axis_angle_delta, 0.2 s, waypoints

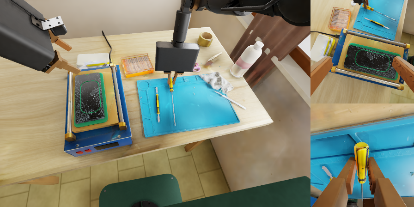R 543 -173 25, -24 4 -97, -15 -99 0, 13. L 473 118 238, 16 -48 -86, -95 -32 0, 72. Base. Head -11 60. Camera 191 -11 488, 48 -15 -86, -17 -98 8

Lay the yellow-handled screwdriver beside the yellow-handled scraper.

right position: 0.0 0.0 -0.4; gripper: 2.5
left position: 0.0 0.1 0.0; rotation: 0.59 -0.64 0.49 0.1; gripper: 7.2
base: 0.0 0.0 0.0
